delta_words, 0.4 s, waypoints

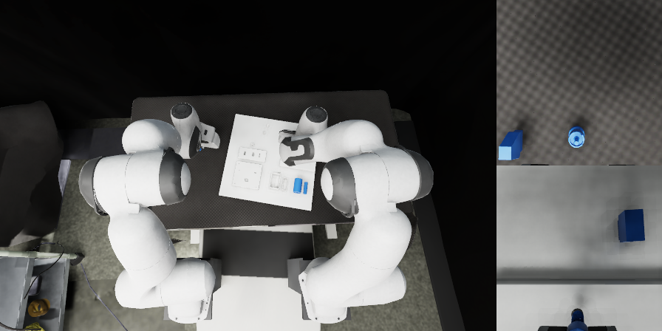R 217 1115 463, -1 100 1, 98 1 -17, 11. L -218 1109 470, 1 100 -1, 98 -1 -18, 32. Camera 1173, 0 95 32, 100 0 0

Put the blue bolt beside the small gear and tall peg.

R right 44 up 40 near 23 tipaway 0 close 11 L open 1
